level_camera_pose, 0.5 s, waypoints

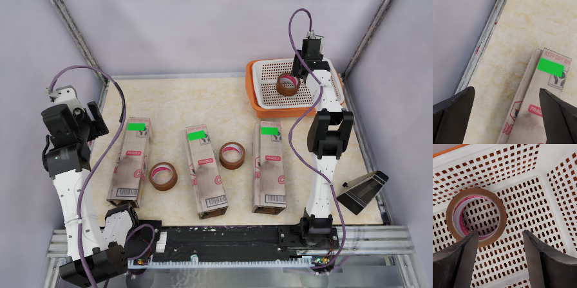R 335 812 785, 23 63 74, 95 0 -30, 51. L -415 665 447, -30 46 83, 94 0 34, 73. Camera 961, -2 87 49, 100 3 0
R584703446523563574595500470051 L396666362470546583594500534073

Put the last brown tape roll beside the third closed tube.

R584713450523563574596500471043 L396666362470546583594500534074
